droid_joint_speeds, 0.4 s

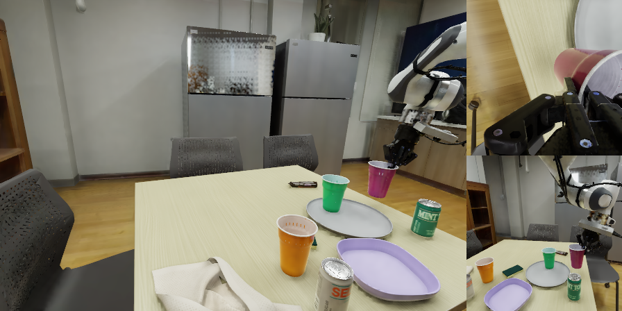R joints -40 47 2 -79 14 118 -33, 583 -399 151, 6 26 -96, 25 93 27, 8. Camera 94 444 403, 88 -39 -26, -40 -92 3

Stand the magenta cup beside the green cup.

[0.00, 0.00, 0.00, 0.00, 0.00, 0.00, 0.00, 0.92]
